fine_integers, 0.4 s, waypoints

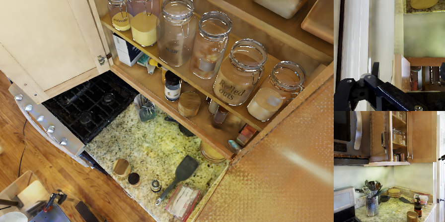R 413 -440 527, 88 -14 -46, 15 99 -1, 88. Camera 463 -385 1361, 34 31 -89, 68 -73 1
41275,-44023,52682,1520,20490,-994,8850

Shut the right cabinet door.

41413,-44310,52290,1447,20552,-843,8842
